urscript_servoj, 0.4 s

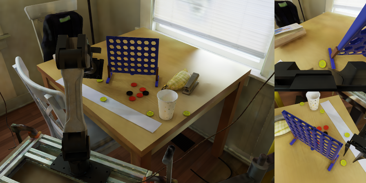R joints 27 128 81 11 13 8, 515 230 38, 80 17 -58, 21 -98 1, 53. Camera -405 -364 726, 75 30 -59, 37 -93 0
servoj([0.4744, 2.2417, 1.4181, 0.1907, 0.2184, 0.1454])
rq_move(73)

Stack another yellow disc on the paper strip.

servoj([0.4704, 2.2544, 1.4502, 0.1629, 0.2312, 0.1648])
rq_move(74)
